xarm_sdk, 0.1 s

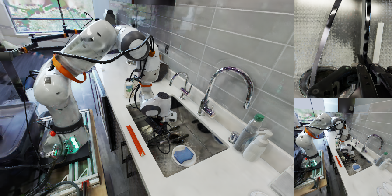R 523 0 29, 10 3 -100, -20 98 1, 7. Camera 127 -585 811, 34 75 -57, 92 -38 5
arm.set_servo_cartesian([522.7, 0.3, 28.6, 179.7, 5.7, -168.4])
arm.set_gripper_position(64)

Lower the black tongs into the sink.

arm.set_servo_cartesian([522.7, 0.3, 28.6, 179.7, 5.7, -168.3])
arm.set_gripper_position(25)
